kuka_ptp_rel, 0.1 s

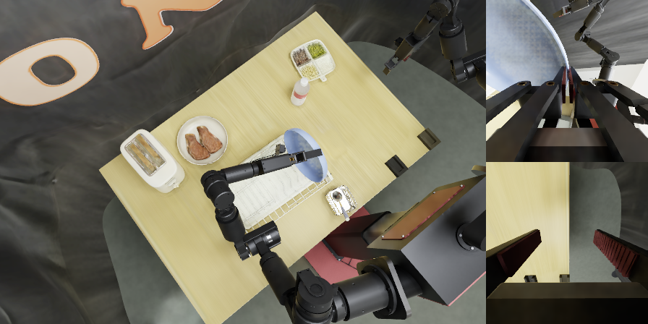R joints -71 62 125 -110 44 142 16, 437 -434 156, -2 0 -100, -2 -100 0, 86. L joints 38 88 -107 -97 -87 108 -42, 344 101 365, -31 -88 -35, -28 -27 92, 4. Camera 270 433 1475, 17 -12 -98, -62 -79 -1

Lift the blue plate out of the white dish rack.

L: PTP_REL {A1 -0.60, A2 -0.53, A3 2.34, A4 -0.49, A5 0.81, A6 0.20, A7 1.64}
L: GRIP(0.0)
